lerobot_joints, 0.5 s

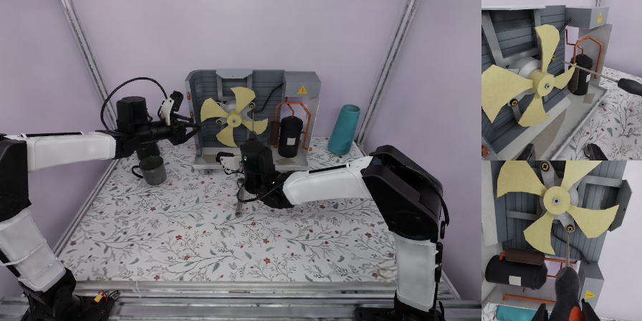R joints 55 113 72 34 52 -93, 407 -47 240, 100 4 -6, 6 15 99, 28. L joints -19 99 70 17 30 6, 456 142 278, 62 -76 -19, -77 -64 0, 45. Camera -176 -38 661, 77 4 -64, 4 -100 -1
{"right_j1.pos": 54.8, "right_j2.pos": 112.8, "right_j3.pos": 71.8, "right_j4.pos": 34.3, "right_j5.pos": 52.4, "right_j6.pos": -92.9, "right_grip.pos": 30, "left_j1.pos": -19.5, "left_j2.pos": 99.2, "left_j3.pos": 69.5, "left_j4.pos": 16.8, "left_j5.pos": 29.9, "left_j6.pos": 5.7, "left_grip.pos": 48}

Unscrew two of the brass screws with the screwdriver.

{"right_j1.pos": 54.5, "right_j2.pos": 115.1, "right_j3.pos": 68.3, "right_j4.pos": 49.9, "right_j5.pos": 50.2, "right_j6.pos": -26.7, "right_grip.pos": 0, "left_j1.pos": -20.2, "left_j2.pos": 99.5, "left_j3.pos": 67.7, "left_j4.pos": 19.5, "left_j5.pos": 30.0, "left_j6.pos": -2.3, "left_grip.pos": 47}
